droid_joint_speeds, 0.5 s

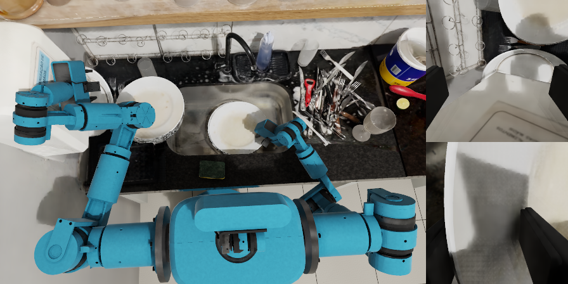R joints 117 -94 57 91 20 -97 69, 427 -195 67, 17 29 -94, 46 82 34, 35. L joints -2 106 56 116 72 -142 -16, 461 401 559, 56 0 -83, -83 -1 -56, 72. Camera 19 47 1321, 30 -1 -95, -5 -100 0

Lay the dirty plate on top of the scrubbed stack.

[-0.16, 0.10, 0.39, 0.56, 0.36, 0.16, -0.16, 1.00, 0.00, 0.00, 0.00, 0.00, 0.00, 0.00, 0.00, 0.00]
